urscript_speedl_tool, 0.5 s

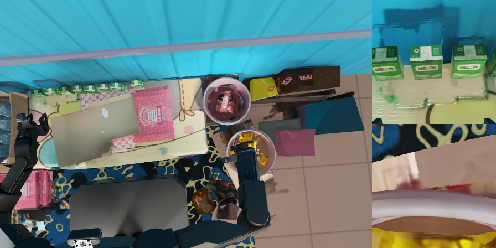R 240 1354 -42, -22 98 -3, -23 -2 97, 61. L -666 1176 141, -6 57 82, 100 1 7, 59. Camera 1377, -1 100 9, 100 1 0

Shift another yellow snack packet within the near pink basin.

speedl(in_tool([0.000, 0.000, 0.001, 0.00, 0.00, 0.00]), a=5) # right
rq_move(104) # right
speedl(in_tool([0.000, 0.000, 0.000, 0.00, 0.00, 0.00]), a=5) # left
rq_move(102) # left
